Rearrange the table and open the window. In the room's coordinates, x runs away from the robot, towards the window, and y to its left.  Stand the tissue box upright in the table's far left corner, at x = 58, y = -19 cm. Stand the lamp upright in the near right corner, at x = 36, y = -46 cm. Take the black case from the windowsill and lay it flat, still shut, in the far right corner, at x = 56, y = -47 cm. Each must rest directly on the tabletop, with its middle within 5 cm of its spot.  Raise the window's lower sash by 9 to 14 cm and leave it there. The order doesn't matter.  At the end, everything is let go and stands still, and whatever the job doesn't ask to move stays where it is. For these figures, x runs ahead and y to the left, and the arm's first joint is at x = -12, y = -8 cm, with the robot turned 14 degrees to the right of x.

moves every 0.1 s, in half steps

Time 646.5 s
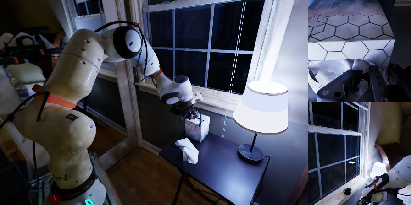C528 R551645460526592529427499568014e462514394

R511504511504502494490
R509504511504502494490
R507504510
R504504506
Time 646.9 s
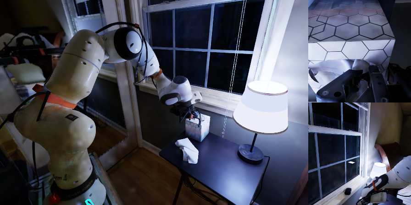C528 R551645462528591530427500569014e462515395

R504502504
hold
hold
hold
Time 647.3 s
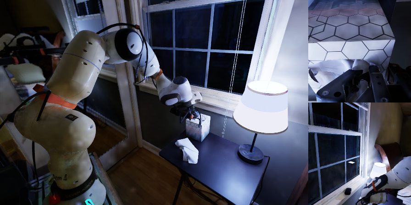C528 R552645462529591530427501569014e462516395

hold
hold
hold
R498500498500500502532
R498500498500500502532
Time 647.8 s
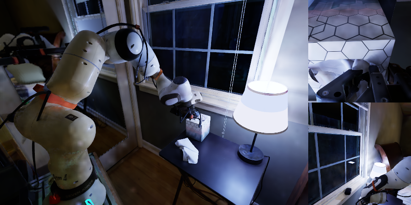C528 R552645462529591530427501569018e462516395

R498500498500500502532
R496500498500500502523
R496500498500500502514
R496500498500500502505
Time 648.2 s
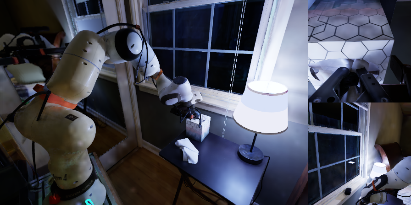C528 R552645462529591530427500569046e462516395

hold
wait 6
R483460485
R472418472
R470390450500502498500
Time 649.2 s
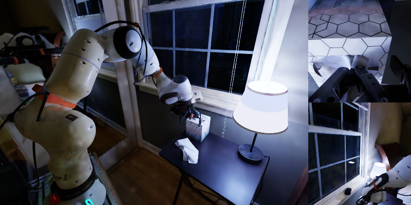C528 R552643462529590531428500569046e462514394

R471376430500506496500
R487404413503516492500
R506438401505526488500
R517468410505528486500
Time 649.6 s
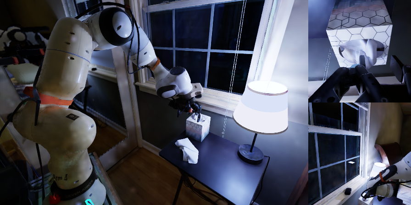C528 R552627451535588532433500575046e458501386

R531488413505530484500
R542492417507530481500
R544492424507528481500
R550488422509530481500
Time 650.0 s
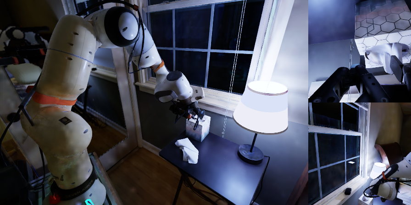C528 R557627440546584529445501584046e464500380

R556484417508532479500
R550486424509530481500
R554496424508530479500
R555506428510534479500
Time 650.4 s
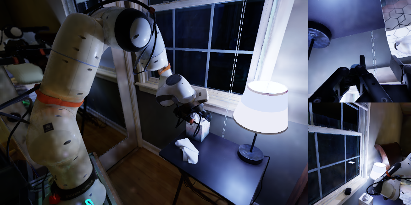C528 R566623428557578524458502591046e473500371

R544514442509530483500e538532497
R548526446509532481500e535544515
R556528448510534477500
R553526458508530477500
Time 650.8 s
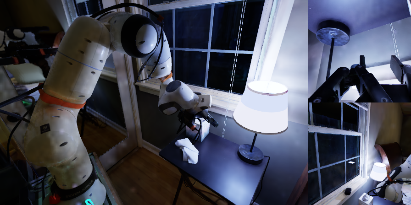C528 R573625418566573518473501596046e477504371

R557534460506530475512
R560538465504530472512
R558532475504526472509
R569536485502526468508
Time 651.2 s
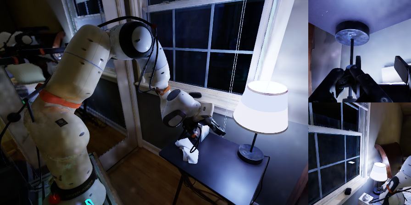C528 R579630410573568508488501599058e473511383

R581540490501526466508
R580536494502524468506
R590536497501520466500
R598534500501518466500e484662575
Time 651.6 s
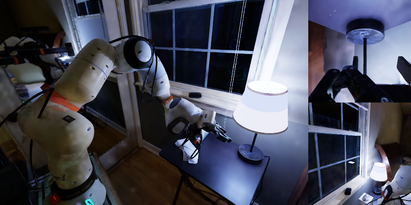C528 R588638404580560496504502600066e471527395

R589524505502512470500e477648566
R589524515500506472500
R584522526500498476500
R581518530500496480500
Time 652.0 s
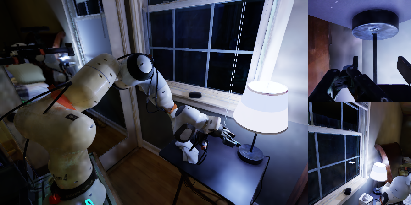C528 R597642401584553491510502600066e470542401

R563510531503496484500
R556508530503496486500e495582510
R552506530503494488500e491574511
R548504530501494488500
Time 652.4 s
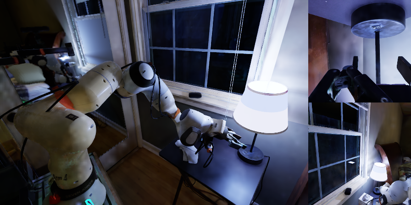C528 R606644399586549490511500599066e472552401

R541504535499492490500
R533504540499492490500
R527504542499490490500
R527502542499492492500
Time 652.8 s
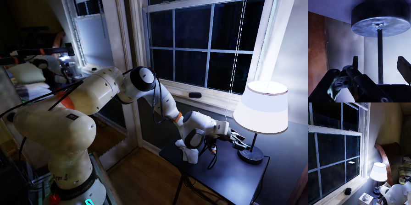C528 R610646399588547490511501599066e472557401

R527502540499492492500
R525500538499492492500
R519496539501492492500
R513496537502494494500
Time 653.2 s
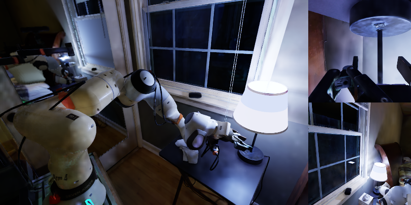C528 R612646399588546490510501599066e472561401

R509496535502494494500
R509494535502494494500
R507494536502494494500
R504494532502494496500
